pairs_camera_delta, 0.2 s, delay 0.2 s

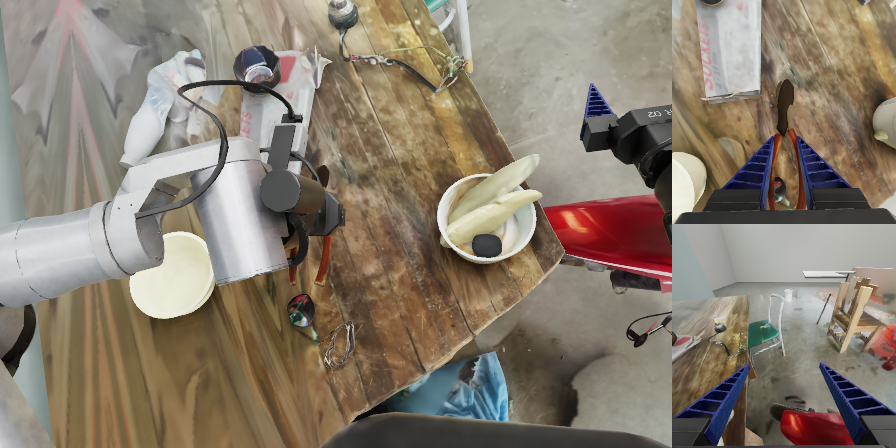R 353 -163 576, 1 -78 63, 98 -12 -16, 103. L -32 -11 716, 21 -4 98, 98 2 -21, 35. Camera 714, -18 -39 -90

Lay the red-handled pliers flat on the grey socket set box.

L: position x=-23 y=-53 z=+27 rotation rx=+0.1 ry=+0.9 rz=+1.8 grip=-35
